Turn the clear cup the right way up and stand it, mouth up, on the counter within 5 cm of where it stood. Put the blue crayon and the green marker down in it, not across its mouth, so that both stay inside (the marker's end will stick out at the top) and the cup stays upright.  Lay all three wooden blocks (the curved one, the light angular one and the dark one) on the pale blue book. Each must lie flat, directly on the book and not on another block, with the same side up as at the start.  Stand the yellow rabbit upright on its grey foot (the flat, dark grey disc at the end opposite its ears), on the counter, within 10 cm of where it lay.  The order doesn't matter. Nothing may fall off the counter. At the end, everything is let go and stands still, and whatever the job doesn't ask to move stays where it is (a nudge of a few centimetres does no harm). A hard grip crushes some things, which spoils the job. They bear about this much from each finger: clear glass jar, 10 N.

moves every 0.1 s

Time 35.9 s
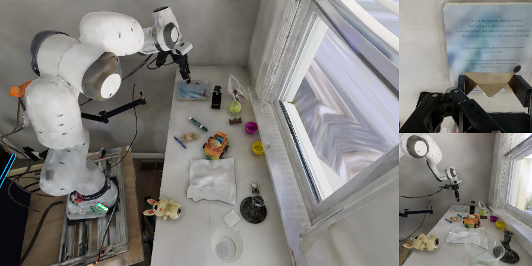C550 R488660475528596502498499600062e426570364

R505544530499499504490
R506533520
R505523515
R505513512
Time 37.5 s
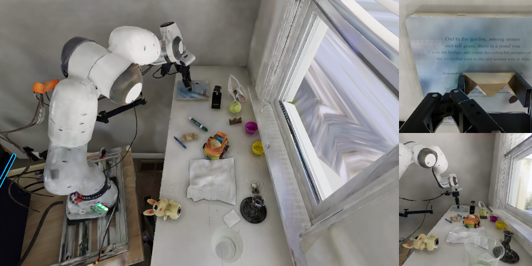C550 R489676481526597501498500600062e436578371

R502499502500500500513
R501500500499500501513
R500501499499500501507
R499501498
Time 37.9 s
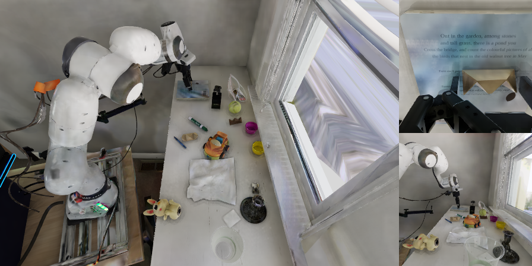C550 R490676482526597501498499600076e436578372

R499500498
R499500498
R499499498
R498499499
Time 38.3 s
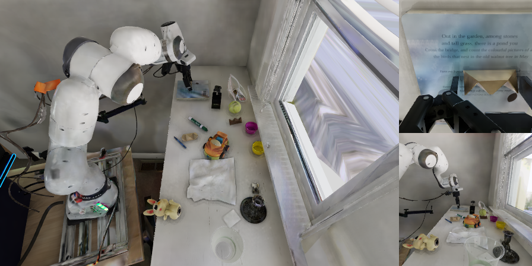C550 R490676481526597501498500600076e436578372

hold
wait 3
R498488498
R496477497
R495470481500499501500
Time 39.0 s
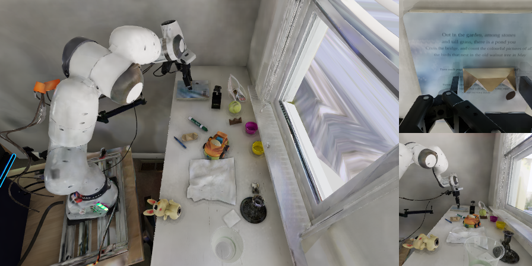C550 R490674482525597501498500600076e435577371

R494467465499498502500
R496473437499497504467
R496482414498496505467
R496489398498495504470
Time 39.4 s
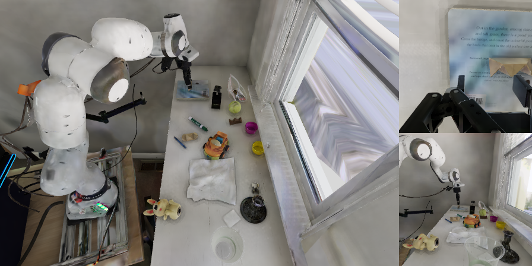C550 R489665469517599502494499600058e427570363

R496494391498495503480
R495497388497496502490
R495497387497497501500
R496497387497497500500
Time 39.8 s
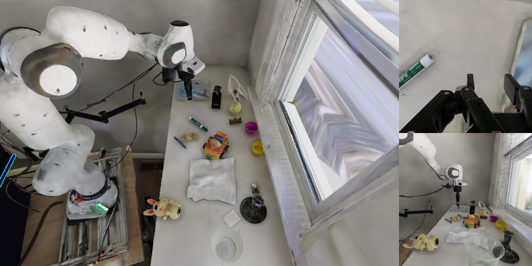C550 R489663444507600503488498599043e409561356

R498495387497497499500
R498495389497497500500
R495495392497497502500
R493497406498497503500
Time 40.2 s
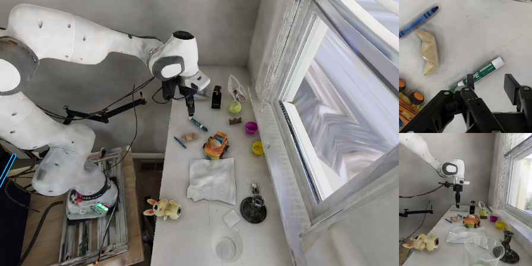C550 R491660411503600502483499599043e389559355

R492498419498498503500
R492501441
R492503458499499501500
R493504474
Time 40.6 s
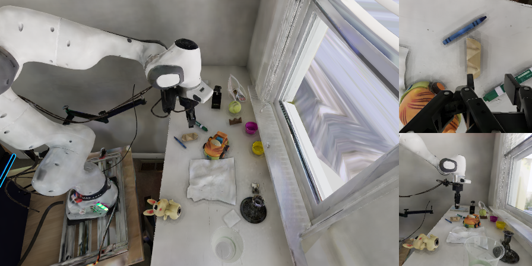C550 R491658395500600501480499598043e384559353

R494505483
R494505488
R495505489
R495505489
